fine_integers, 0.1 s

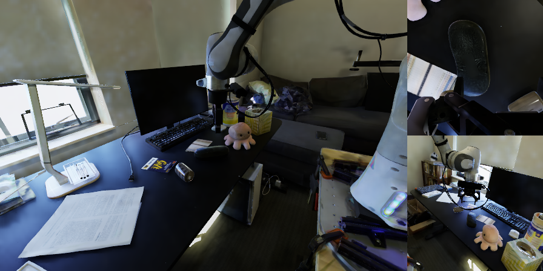R 532 -50 166, 4 1 -100, -56 83 -1, 88. Camera 217 527 453, 50 -75 -43, -84 -53 -5
53241,-4982,16604,-9112,29674,16,8785

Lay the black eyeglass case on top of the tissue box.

56668,-6601,9726,-11208,29328,54,8785
